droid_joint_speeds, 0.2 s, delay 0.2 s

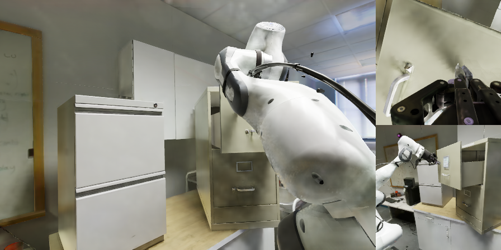R joints -98 -59 40 -97 54 110 58, 535 -97 631, 71 -47 -53, 61 3 79, 0. Camera 43 514 555, 81 -58 2, -58 -81 -3

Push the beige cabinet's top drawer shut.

[-0.28, 0.08, 0.25, 0.20, 0.02, 0.17, 0.03, 1.00]
